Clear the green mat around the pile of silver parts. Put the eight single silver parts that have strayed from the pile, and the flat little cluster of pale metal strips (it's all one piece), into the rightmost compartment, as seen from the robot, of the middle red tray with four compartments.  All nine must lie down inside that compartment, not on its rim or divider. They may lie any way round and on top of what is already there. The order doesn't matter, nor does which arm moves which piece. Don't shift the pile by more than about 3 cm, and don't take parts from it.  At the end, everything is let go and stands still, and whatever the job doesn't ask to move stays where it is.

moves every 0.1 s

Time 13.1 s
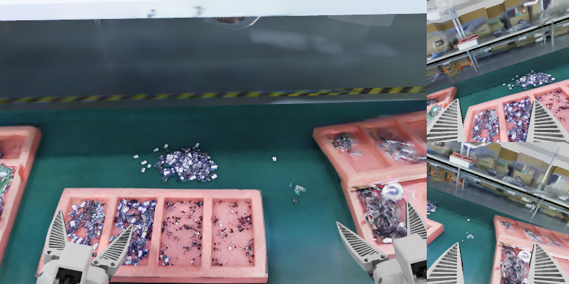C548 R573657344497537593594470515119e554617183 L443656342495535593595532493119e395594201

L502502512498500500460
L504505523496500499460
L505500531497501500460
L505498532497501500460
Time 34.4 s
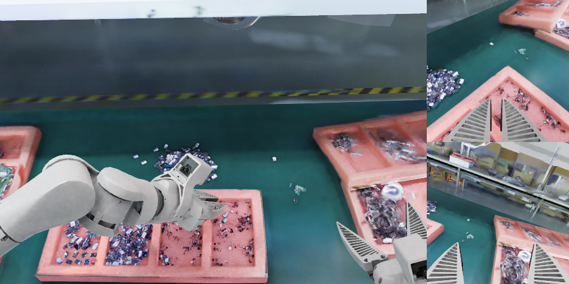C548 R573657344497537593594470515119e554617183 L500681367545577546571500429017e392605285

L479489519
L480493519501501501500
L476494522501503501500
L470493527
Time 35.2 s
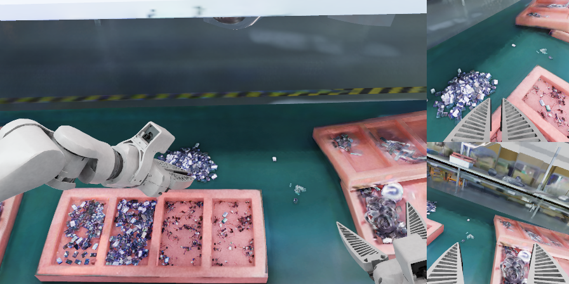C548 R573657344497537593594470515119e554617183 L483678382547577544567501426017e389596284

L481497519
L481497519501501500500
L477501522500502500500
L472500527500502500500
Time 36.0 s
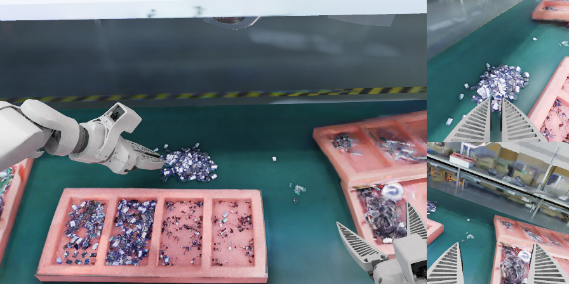C548 R573657344497537593594470515119e554617183 L463681398549577541563501422017e391593289

L485502518e504505506
L488508515501502499500
L485513515
L485511516500502500500
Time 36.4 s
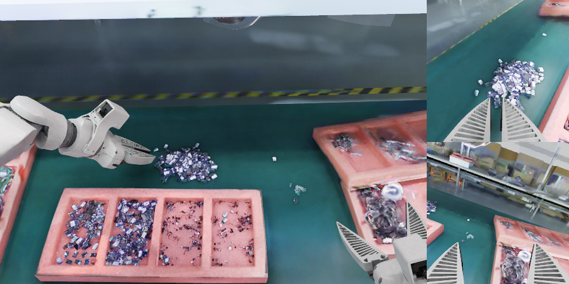C548 R573657344497537593594470515119e554617183 L456685404550577540561501421017e393595292

L488509513
L492505512
L495506508
L498508504
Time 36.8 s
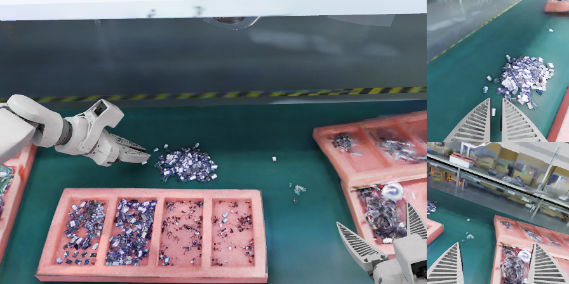C548 R573657344497537593594470515119e554617183 L453688408550577539561501420017e395596295

L498508502
L499507501
L499506500
L499506499
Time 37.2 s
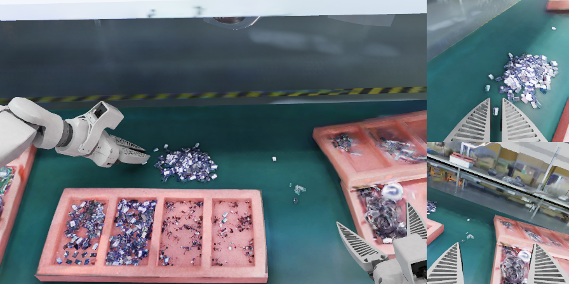C548 R573657344497537593594470515119e554617183 L452690409551577540561501420017e396597296

L499506500
L499507500
L500505500
L500503499
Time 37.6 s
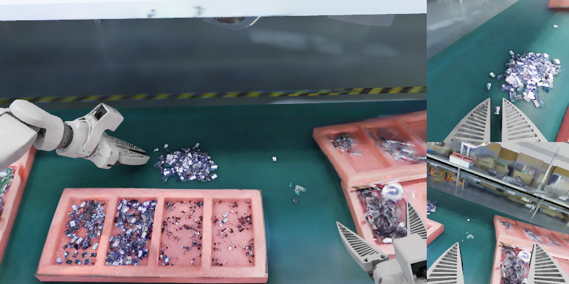C548 R573657344497537593594470515119e554617183 L452692409551577540561501420017e397598297

L500502498
L500502498
hold
hold
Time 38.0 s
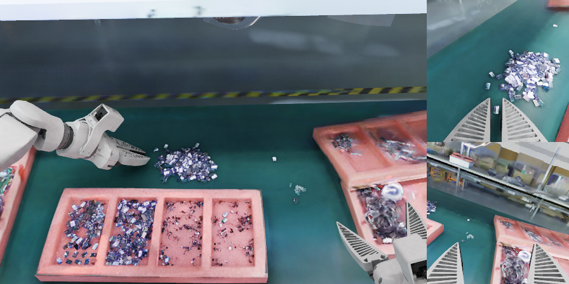C548 R573657344497537593594470515119e554617183 L452693409551577539560501420017e397598297

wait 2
L500502500
L500504500
L500504499
L500504500
L500505501
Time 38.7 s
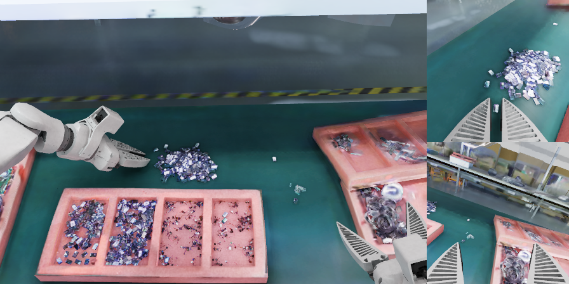C548 R573657344497537593594470515119e554617183 L452694409551577539560501420017e397598297

L500504500500500500483
L500503500500500500483
L500502501500500500494
L500501500500500500494
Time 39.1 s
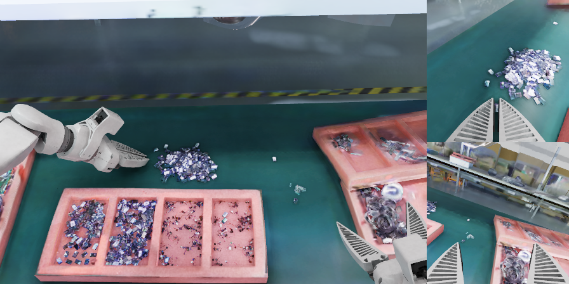C548 R573657344497537593594470515119e554617183 L452695409551577539560501420007e397599297

L500501500500500500494
hold
L503491498
L505481496
L518471487501502500494
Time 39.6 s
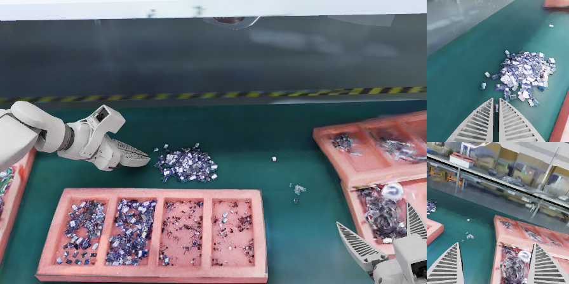C548 R573657344497537593594470515119e554617183 L454690407551577539559501419007e396597295

L530466478501503500494
L532476474500504500494
L527487476500503501494
L527491478500503500494
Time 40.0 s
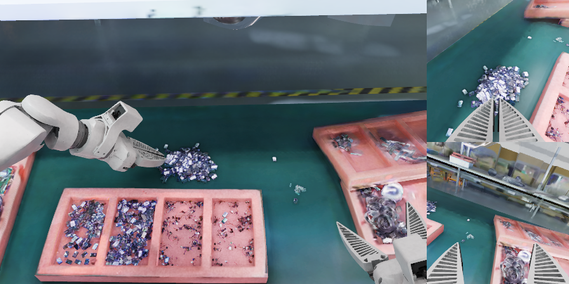C548 R573657344497537593594470515119e554617183 L467682398553576537555502416007e392594291

L517494486
L517496486499501500494
L523495482500502500494
L529495477500503500494
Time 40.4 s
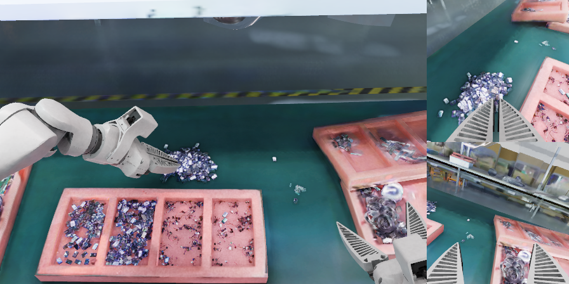C548 R573657344497537593594470515119e554617183 L476680391554576535552502415007e392595290

L517497485
L518499485499502500494e501508498
L524499481500503500494e502511499
L530502475499503500494
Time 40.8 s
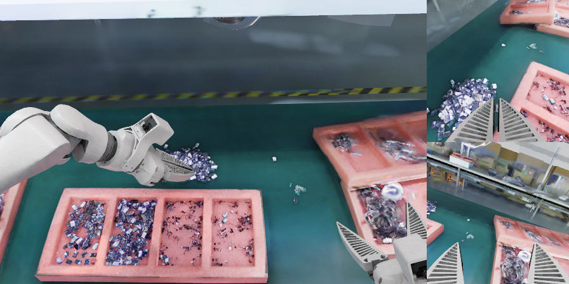C548 R573657344497537593594470515119e554617183 L485679385555577533549502413007e392597290

L519501483
L520501484500502500494
L525502481500503500494
L530503476499504499494
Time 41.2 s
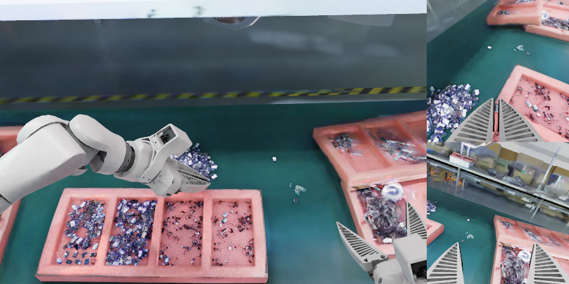C548 R573657344497537593594470515119e554617183 L495680378556577531546502411007e393600290

L519502485
L518505485500502500494
L520507484
L522508481499502500494
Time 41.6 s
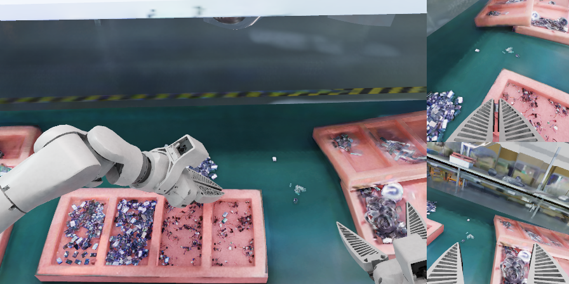C548 R573657344497537593594470515119e554617183 L503682373557577530544502410007e395603291

L517507485
L513506488499502500494
L510507491
L506507494
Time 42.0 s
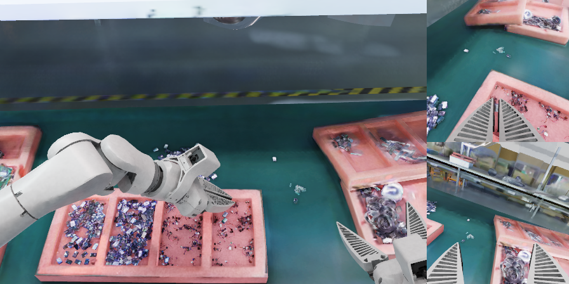C548 R573657344497537593594470515119e554617183 L508685369558577528542501409007e397606292

L504507496
L504506497
L504504498
L503504498
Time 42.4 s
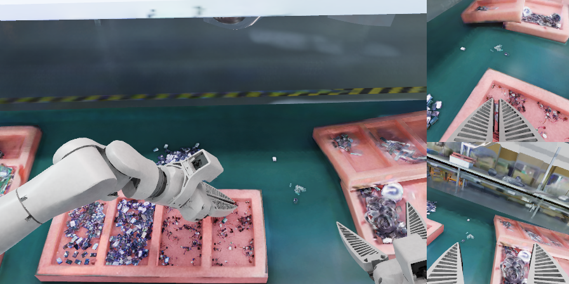C548 R573657344497537593594470515119e554617183 L509687367558577527542501409007e397608292

L503504498
L504504498
L503502499
L502501500501500500514
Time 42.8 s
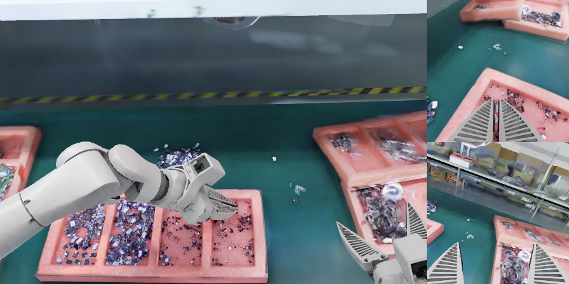C548 R573657344497537593594470515119e554617183 L509688367558577527542501409007e398608292

L501500500501500500512
L501500499500500500510
hold
hold
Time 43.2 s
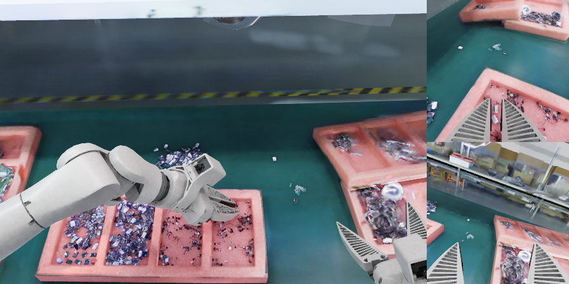C548 R573657344497537593594470515119e554617183 L510689367558577528542501409017e397608292

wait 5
L496490505
L492482509
L484481519501499500500
L477485525500498500500
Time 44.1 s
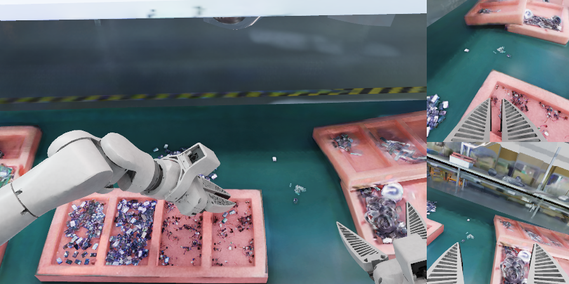C548 R573657344497537593594470515119e554617183 L506683370558577527542501409017e397605293

L475485530501497500500
L483489522501497500500
L483493522
L479495525501498499500
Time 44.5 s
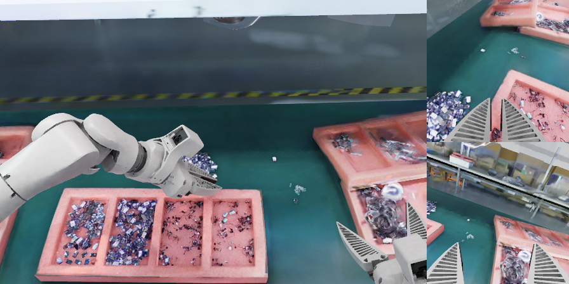C548 R573657344497537593594470515119e554617183 L498680379557577529545501411017e396601293

L474494530501497500500
L482496520
L483496521501498500500
L479498525501497500500
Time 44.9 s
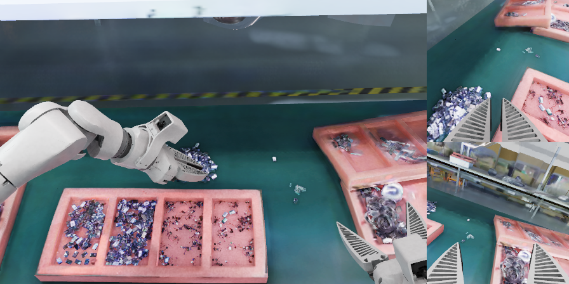C548 R573657344497537593594470515119e554617183 L490679388556577531548501412017e395599294

L474499529501497500500
L483498520
L484499520500498500500
L480501524500498500500
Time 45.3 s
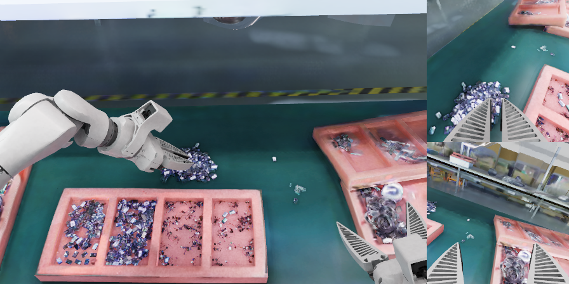C548 R573657344497537593594470515119e554617183 L481679396555577533551501414017e396597296

L476501529501497500500
L484500520
L485502519500499500500
L480505524500498500500
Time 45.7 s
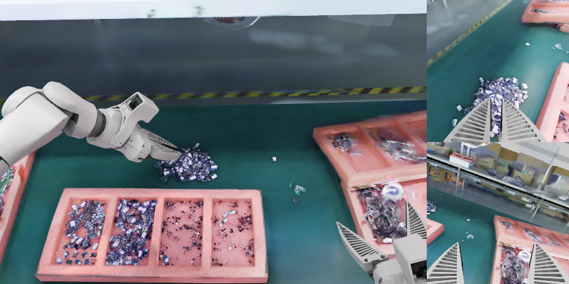C548 R573657344497537593594470515119e554617183 L474681403554577534553501415017e397597299

L476505529501497499500
L485503518
L486507517501499500500
L485511518500499500500
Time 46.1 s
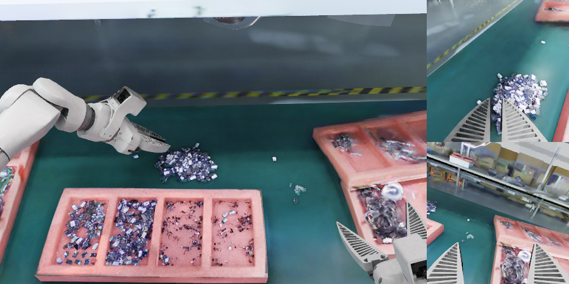C548 R573657344497537593594470515119e554617183 L465684413553577537556501417017e400597302

L485511518500498500500
L489508516
L491507511
L494507508
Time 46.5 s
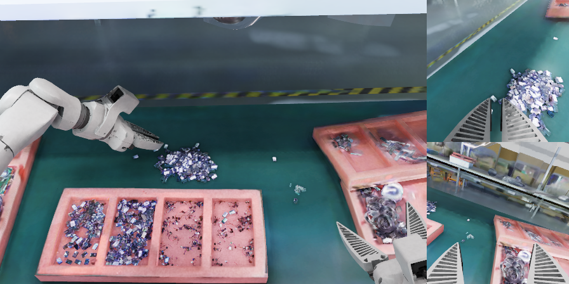C548 R573657344497537593594470515119e554617183 L460688418552577538558501418017e404597306

L496508505
L498508503e503507501
L498506502
L500508499
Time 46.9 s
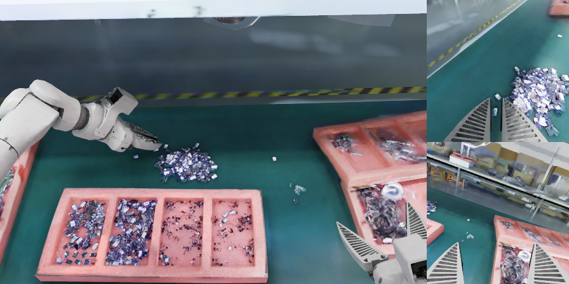C548 R573657344497537593594470515119e554617183 L459690420552576538558501418017e406599307

L499507500
L498506501
L498506500
L499505500
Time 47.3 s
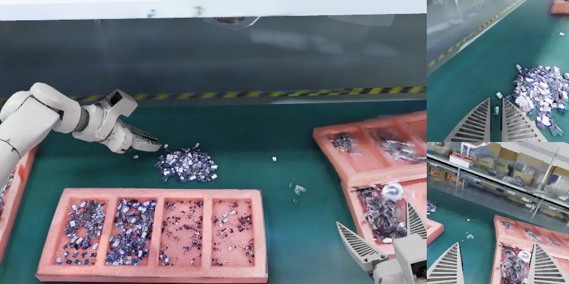C548 R573657344497537593594470515119e554617183 L459692420552576538558501418017e406600308

L499503500
L500502499
hold
hold
L500503499
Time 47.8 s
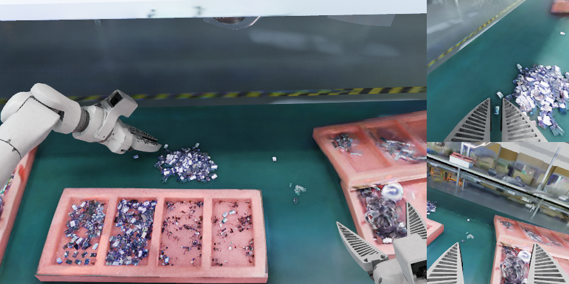C548 R573657344497537593594470515119e554617183 L459692420552576538558501418017e407600308

L500505499
L500506499
L499506499
L499506499
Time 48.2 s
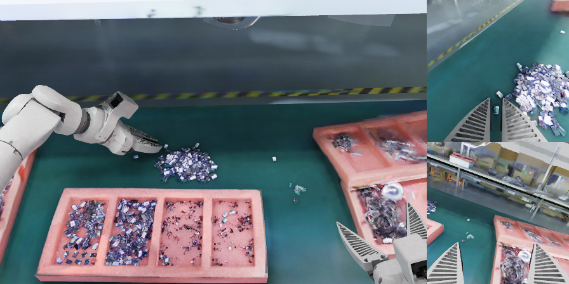C548 R573657344497537593594470515119e554617183 L459694420553576538557501418017e407600308

L499506499500499500483
L499505500500499500483
L500502499
hold
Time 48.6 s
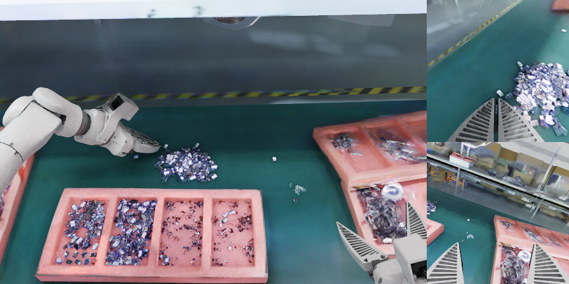C548 R573657344497537593594470515119e554617183 L459695420552576538558502418003e407601308

hold
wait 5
L502492497
L504481494
L514473484500501500497
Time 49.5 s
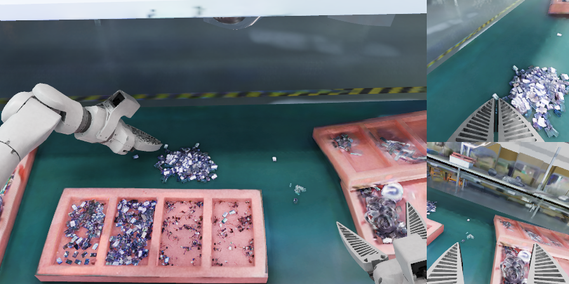C548 R573657344497537593594470515119e554617183 L461690418553576538557501418003e405600306

L523471475500503501497
L525481471500504501497
L522488473
L520493474499502500497
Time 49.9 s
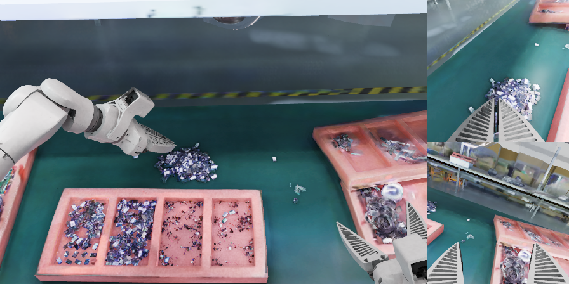C548 R573657344497537593594470515119e554617183 L472681408554576536553502415003e399598300

L521495474499503500497
L523495474
L522496474499502500497
L522499473499503500497
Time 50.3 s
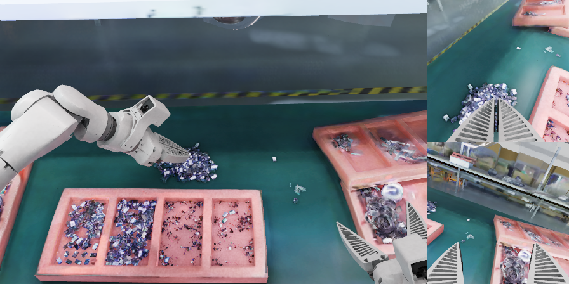C548 R573657344497537593594470515119e554617183 L482679398555576533550501413003e397599297

L523499474500503500497
L522500474
L522501474499502500497
L524502473499503500497e502513496
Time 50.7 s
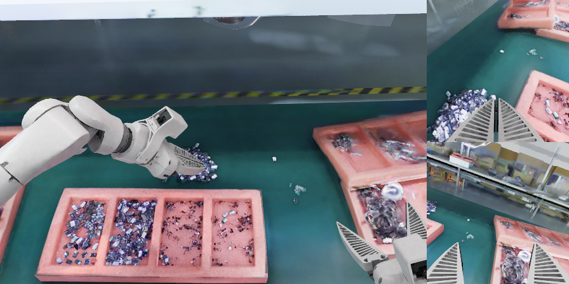C548 R573657344497537593594470515119e554617183 L492678389557576531547502412003e397602295

L524502474500503500497e503514497
L525507472499503500497
L525506472499503500497
L524504474500503500497
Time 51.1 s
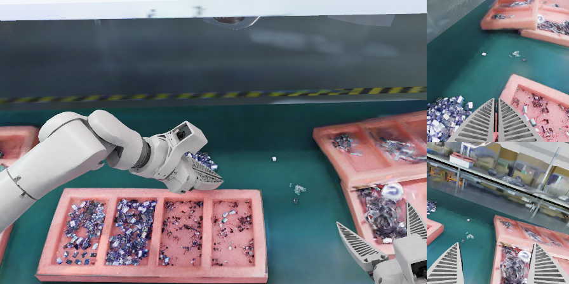C548 R573657344497537593594470515119e554617183 L502680379558576529543502410003e398606294

L523507476
L520509478499502500497
L517509480
L514508484499502500497
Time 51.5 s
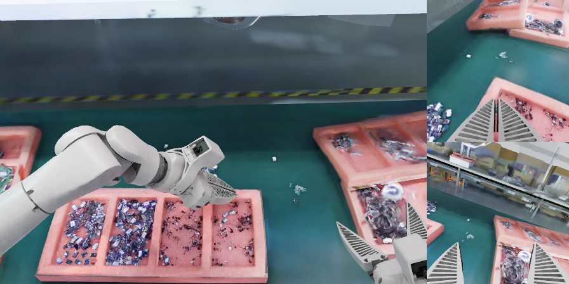C548 R573657344497537593594470515119e554617183 L510682371558576527541502409003e400610294

L510506488e501499502
L506507492e500498501
L504504498
L504505496
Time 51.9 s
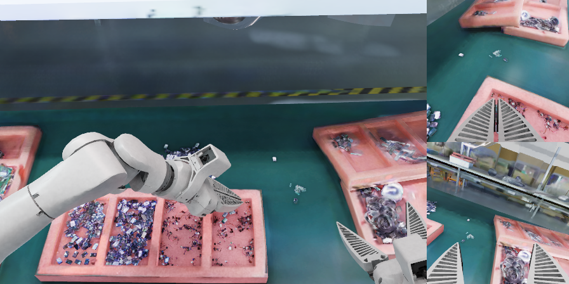C548 R573657344497537593594470515119e554617183 L513685369558577527540501408003e400611295

L504506495
L504505496
L504504497
L503504498e499497501
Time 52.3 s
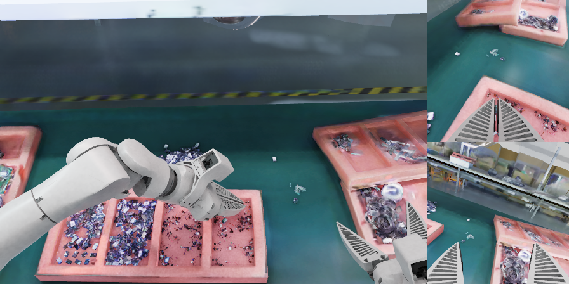C548 R573657344497537593594470515119e554617183 L514687367559577526540501408003e401612295

L502505498e499496501
L500501501
L500501501501500500515
L500500500500500500515
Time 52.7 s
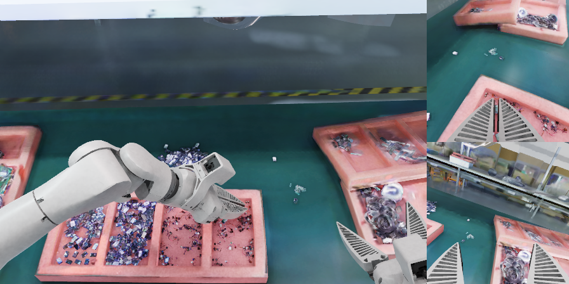C548 R573657344497537593594470515119e554617183 L515688367559577526539501408010e400611295

L500500500500500500512
hold
hold
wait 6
L495492504
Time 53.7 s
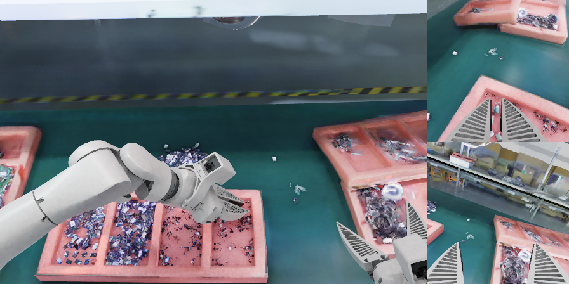C548 R573657344497537593594470515119e554617183 L515688367559577526539501408016e400611295

L490483508
L480482515
L473486520500498500500
L469487524501497500500
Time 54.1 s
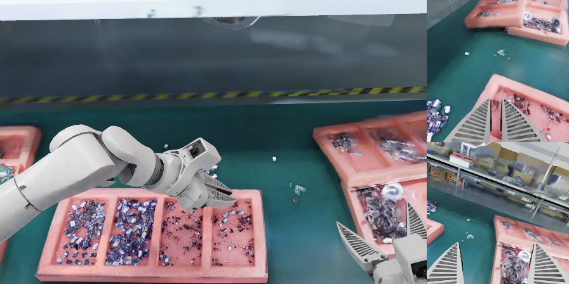C548 R573657344497537593594470515119e554617183 L506682372559577526540501409016e397605294

L481491515
L481494516
L475494520500498500500
L469494524
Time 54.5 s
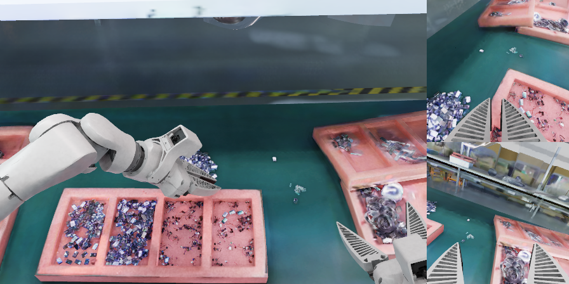C548 R573657344497537593594470515119e554617183 L497680378558577528543500410016e395601293

L481496516
L481497516501499500500
L475498518501498500500
L469498523
